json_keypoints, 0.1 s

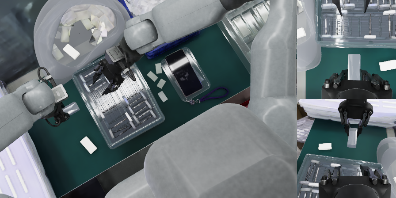R 381 46 152, -5 58 -82, 99 12 2, 49. L 377 182 111, 0 -9 -100, -100 0 0, 31. Camera 103 22 1336, 14 -8 -99, -51 -86 0
{"right": {"points": [387.2, -23.0, 250.4, 347.1, 41.9, 151.6, 415.4, 50.2, 153.3]}, "left": {"points": [377.0, 192.9, 230.2, 351.7, 182.4, 110.6, 402.5, 182.3, 110.7]}}

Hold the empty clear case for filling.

{"right": {"points": [376.8, 22.4, 248.0, 340.2, 96.1, 153.9, 410.3, 97.8, 154.1]}, "left": {"points": [378.1, 194.2, 230.3, 356.5, 183.9, 110.7, 400.3, 183.8, 110.8]}}
